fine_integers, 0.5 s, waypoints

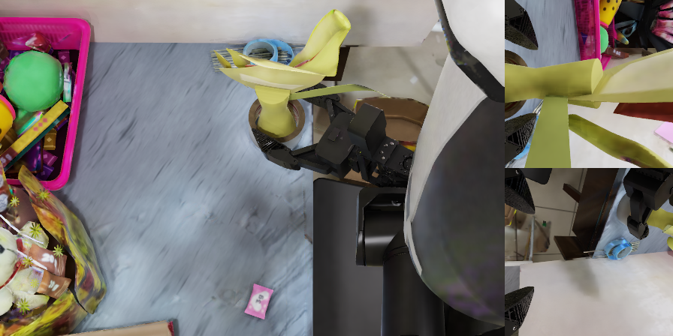R 23 -292 103, 69 -38 -62, 10 -80 59, 92. L 278 -186 79, 90 -37 -21, -36 -93 9, 82. Camera 203 253 967, 8 -35 -93, -98 -22 0
2324,-29209,10317,23822,4316,9114,9240,27838,-18606,7938,22106,-3327,17536,8231

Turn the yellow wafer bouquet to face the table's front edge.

2318,-29210,10316,23811,4332,9130,9240,27582,-19019,7798,22327,-3050,17574,8178
